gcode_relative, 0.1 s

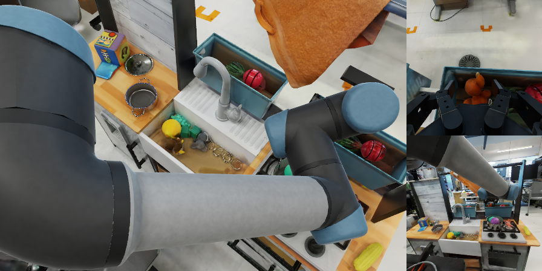R 844 -398 170, 51 12 -85, 11 -99 -8, 65. Camera 358 -390 772, 35 29 -89, 64 -77 0

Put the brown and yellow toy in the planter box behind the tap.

G91 G1 X-0.9 Y-0.1 Z3.7 A0.0 B0.0 C0.0 S64.8
